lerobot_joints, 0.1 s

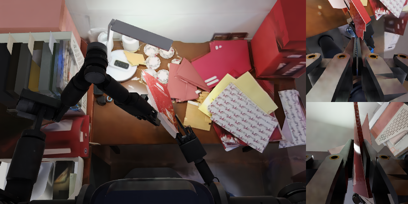R joints -129 97 78 -95 144 53 -8, 362 -100 128, 81 48 33, -33 84 -42, 12. L joints 12 92 124 89 -86 -117 109, 305 -17 292, -15 -48 -86, -21 -84 50, 1. Camera 54 0 1205, 34 -1 -94, -2 -100 0
{"right_j1.pos": -128.9, "right_j2.pos": 96.8, "right_j3.pos": 78.1, "right_j4.pos": -95.3, "right_j5.pos": 144.2, "right_j6.pos": 53.4, "right_j7.pos": -7.6, "right_grip.pos": 16, "left_j1.pos": 12.2, "left_j2.pos": 92.2, "left_j3.pos": 124.2, "left_j4.pos": 89.0, "left_j5.pos": -85.7, "left_j6.pos": -117.0, "left_j7.pos": 109.2, "left_grip.pos": 2}

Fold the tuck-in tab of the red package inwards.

{"right_j1.pos": -128.9, "right_j2.pos": 96.9, "right_j3.pos": 78.2, "right_j4.pos": -95.3, "right_j5.pos": 144.4, "right_j6.pos": 53.6, "right_j7.pos": -7.5, "right_grip.pos": 0, "left_j1.pos": 12.6, "left_j2.pos": 92.9, "left_j3.pos": 123.3, "left_j4.pos": 88.8, "left_j5.pos": -84.8, "left_j6.pos": -117.7, "left_j7.pos": 100.8, "left_grip.pos": 0}
